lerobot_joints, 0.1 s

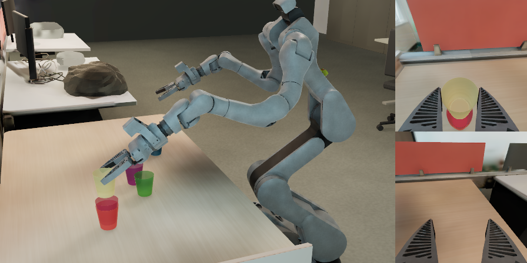R joints -73 -22 38 -130 22 -55 26, 531 -450 192, 88 6 -47, 7 -100 0, 119. L joints 24 44 0 -81 -40 54 0, 754 518 197, 81 10 -58, 12 -99 0, 83. Base. Camera 621 1959 865, -11 -93 -34, -99 12 0
{"right_j1.pos": -73.2, "right_j2.pos": -21.9, "right_j3.pos": 38.0, "right_j4.pos": -130.3, "right_j5.pos": 22.3, "right_j6.pos": -54.8, "right_j7.pos": 25.8, "right_grip.pos": 99, "left_j1.pos": 24.0, "left_j2.pos": 43.5, "left_j3.pos": -0.2, "left_j4.pos": -80.8, "left_j5.pos": -40.5, "left_j6.pos": 54.5, "left_j7.pos": -0.3, "left_grip.pos": 69, "forward.pos": 0.0, "left.pos": 0.0, "turn_left.pos": 0.0}

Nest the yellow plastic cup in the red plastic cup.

{"right_j1.pos": -73.2, "right_j2.pos": -21.9, "right_j3.pos": 38.0, "right_j4.pos": -130.3, "right_j5.pos": 22.3, "right_j6.pos": -54.8, "right_j7.pos": 25.8, "right_grip.pos": 99, "left_j1.pos": 24.8, "left_j2.pos": 42.6, "left_j3.pos": 1.0, "left_j4.pos": -77.7, "left_j5.pos": -39.4, "left_j6.pos": 49.5, "left_j7.pos": -1.2, "left_grip.pos": 60, "forward.pos": 0.0, "left.pos": 0.0, "turn_left.pos": 0.0}
